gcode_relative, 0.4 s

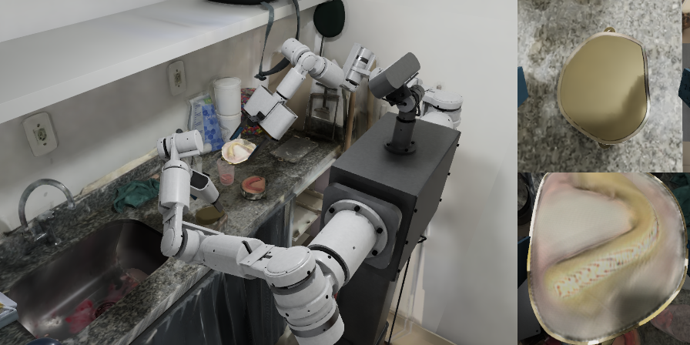R 479 -63 285, 37 50 -78, 93 -27 27, 88. L 540 52 115, 5 -48 -88, -100 -3 -4, 94. Camera -210 805 948, 48 -67 -56, -81 -59 0

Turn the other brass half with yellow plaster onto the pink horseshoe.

T1 G91 G1 X0.0 Y0.0 Z0.0 A0.0 B0.0 C0.0 S47.9
T2 G91 G1 X-5.2 Y-11.6 Z47.4 A-13.4 B-2.7 C-7.9 S94.0
